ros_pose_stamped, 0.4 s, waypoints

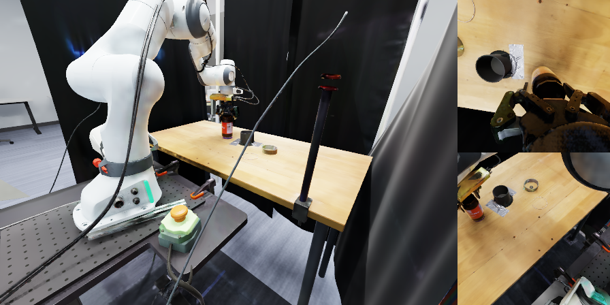R 659 265 96, -1 0 -100, -25 97 0, 84. Camera -164 -537 383, 66 64 -39, 69 -72 0
pose: {position: {x: 0.6593, y: 0.2653, z: 0.0958}, orientation: {x: 0.128, y: -0.992, z: 0.001, w: 0.004}}
gripper: {position: 0.0840}

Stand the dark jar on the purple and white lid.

pose: {position: {x: 0.6585, y: 0.2652, z: 0.1609}, orientation: {x: 0.127, y: -0.992, z: 0.001, w: 0.003}}
gripper: {position: 0.0836}
